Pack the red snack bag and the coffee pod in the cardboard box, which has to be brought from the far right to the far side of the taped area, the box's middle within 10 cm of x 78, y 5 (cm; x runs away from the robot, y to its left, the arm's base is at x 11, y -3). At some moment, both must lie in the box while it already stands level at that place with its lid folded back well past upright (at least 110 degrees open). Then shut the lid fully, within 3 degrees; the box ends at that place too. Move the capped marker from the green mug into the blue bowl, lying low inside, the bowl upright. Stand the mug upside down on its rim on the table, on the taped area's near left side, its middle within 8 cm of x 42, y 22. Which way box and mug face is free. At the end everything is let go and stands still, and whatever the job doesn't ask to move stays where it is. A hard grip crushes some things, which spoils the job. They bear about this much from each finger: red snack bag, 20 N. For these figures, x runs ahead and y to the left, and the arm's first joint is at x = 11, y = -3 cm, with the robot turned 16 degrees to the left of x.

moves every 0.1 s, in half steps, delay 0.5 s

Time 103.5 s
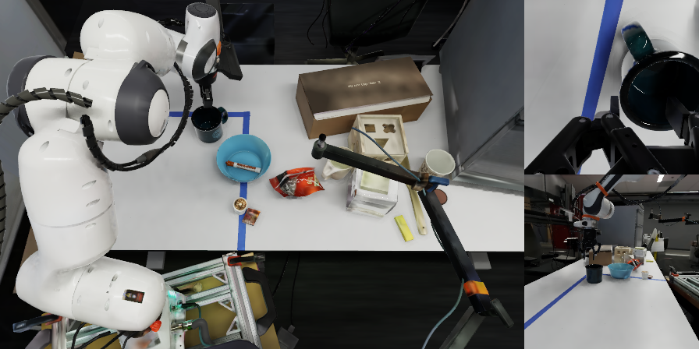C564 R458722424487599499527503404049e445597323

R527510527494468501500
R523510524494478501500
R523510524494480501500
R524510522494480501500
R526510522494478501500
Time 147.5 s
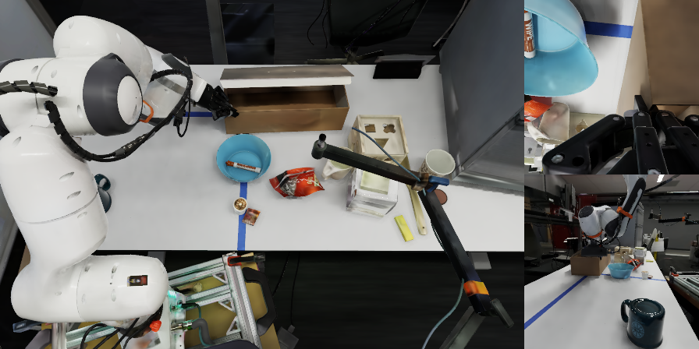C564 R482725414569572503491504600004e433598325

R420482502511508498496
R421482503511508498496
R421482505510506500496
R418480508510506500496
R422480511511506498496
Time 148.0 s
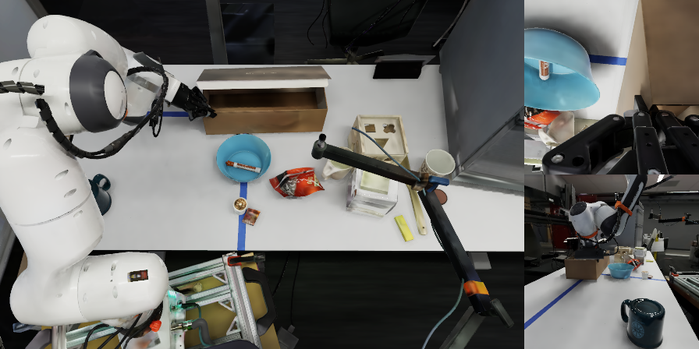C564 R466725413569572502492505600004e428597324

R419480513511508498496
R417482514511508498496
R420486517511508498496
R420488517511508498496
R418492518511508498496
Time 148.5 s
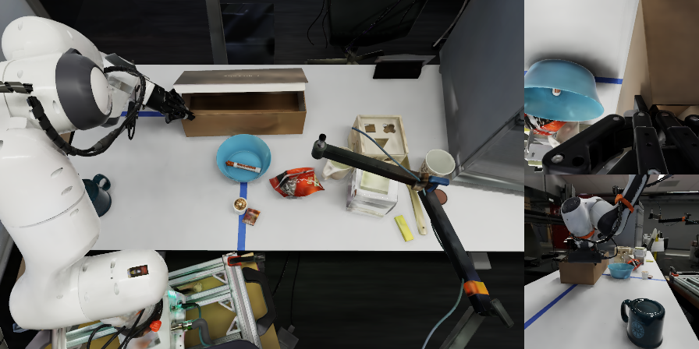C564 R447725410569572502492505600004e422597323

R420496519511508498496
R418500520511508498496
R416500520509508498496
R417500522509508498496
R413502521511510498496
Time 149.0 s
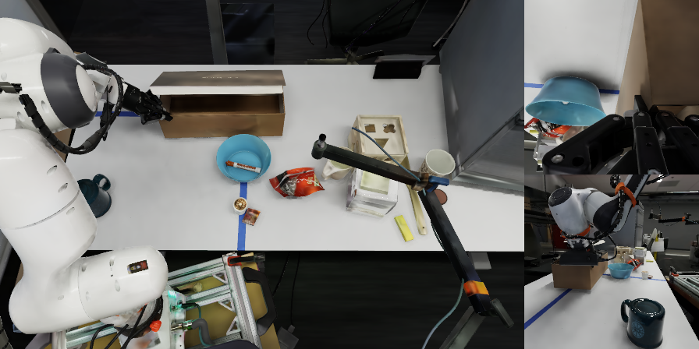C564 R429723408569572502492504600004e416597322

R411502521511510498496
R414502520511510498496
R412504519511510498496
R410504519510510500496
R414504520510510500496
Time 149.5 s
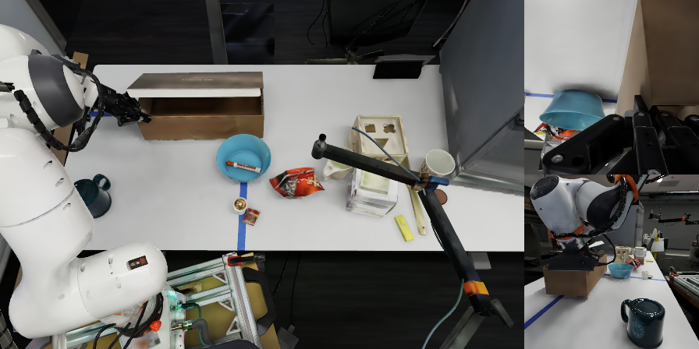C564 R414722406569572502492505600004e411599322

R412504517510512500496
R410506517511512498496
R412506517511512498496
R416512518511512498496
R422516519510512500496
